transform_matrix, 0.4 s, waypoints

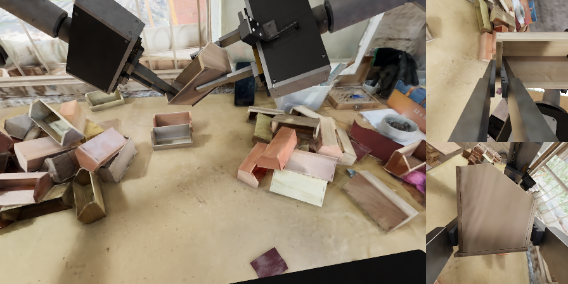R 474 -37 303, 22 88 -42, 82 7 57, 52. L 502 17 248, -5 -77 -63, -43 -55 71, 6. Base. Head -9 43. Camera 143 -7 446, 73 -10 -68, -15 -99 -1
right matrix: -0.535 0.817 0.217 0.474 0.464 0.070 0.883 -0.037 0.706 0.573 -0.417 0.303; gripper: 0.052
left matrix: 0.899 -0.434 -0.055 0.502 -0.314 -0.552 -0.772 0.017 0.305 0.712 -0.633 0.248; gripper: 0.006
base: 0.000 0.000 0.000
head: -0.151 0.749

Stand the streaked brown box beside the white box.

right matrix: -0.536 0.816 0.217 0.475 0.464 0.069 0.883 -0.036 0.706 0.574 -0.416 0.304; gripper: 0.076
left matrix: 0.900 -0.432 -0.055 0.502 -0.312 -0.553 -0.772 0.017 0.303 0.713 -0.633 0.248; gripper: 0.000
head: -0.150 0.748
